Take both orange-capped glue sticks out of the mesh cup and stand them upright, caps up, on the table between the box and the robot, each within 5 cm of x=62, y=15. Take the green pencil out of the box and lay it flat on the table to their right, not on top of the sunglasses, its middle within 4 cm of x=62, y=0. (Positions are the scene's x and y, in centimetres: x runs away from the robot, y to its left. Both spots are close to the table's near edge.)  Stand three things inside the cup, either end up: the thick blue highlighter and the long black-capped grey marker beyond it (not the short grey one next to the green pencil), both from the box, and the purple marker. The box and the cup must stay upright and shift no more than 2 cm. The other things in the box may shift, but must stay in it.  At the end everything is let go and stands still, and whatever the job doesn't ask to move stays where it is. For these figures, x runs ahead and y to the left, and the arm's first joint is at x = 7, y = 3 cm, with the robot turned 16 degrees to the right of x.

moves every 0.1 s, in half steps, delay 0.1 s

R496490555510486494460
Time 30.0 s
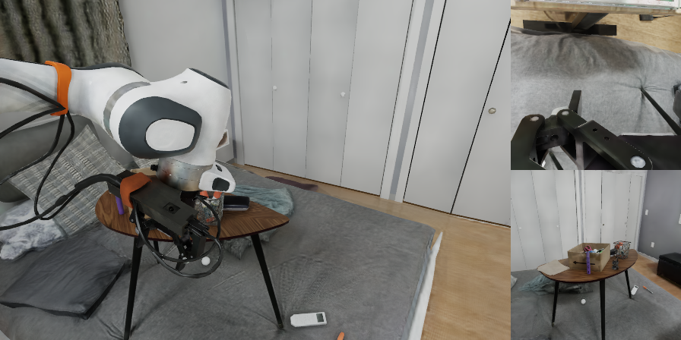C524 R451598360467594495414472543089e389520282

R491482612522470490460
R487472663532458484460
R484466687536452482460
R487464695536450482470
R491464696535450483480
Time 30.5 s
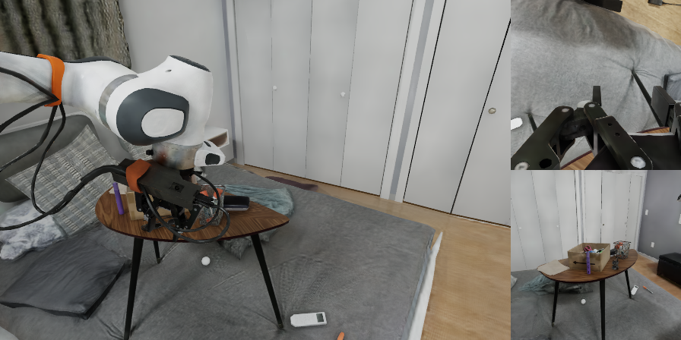C524 R448595382475597505405475520049e392519285

R494464695535450483491
R496464696535450483500
R496464699535450483500
R495464700535450483500
R494468686532454484500
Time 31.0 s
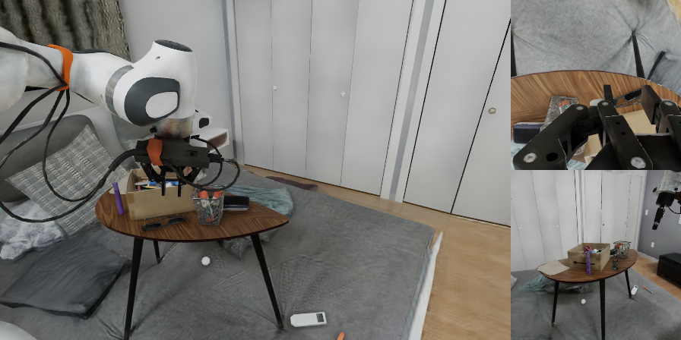C524 R445589416483596521402486485034e399516297

R496470671530458485500
R499476633523466488500
R503480603518474492500
R505484567512484495500
R506484542508492498500
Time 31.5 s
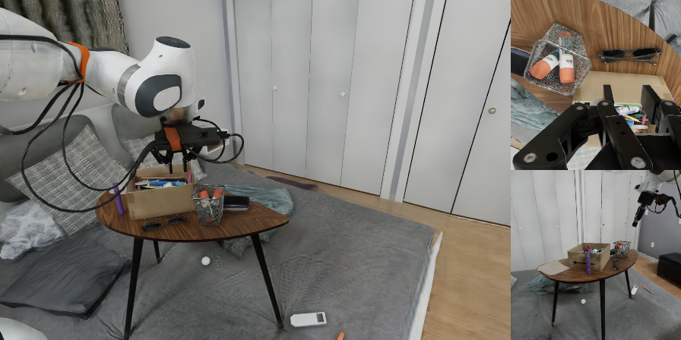C524 R444586440485594532408498462034e403514311

R503486527505496499500
R501486519505496499500
R499488518
R500490516
R498492515
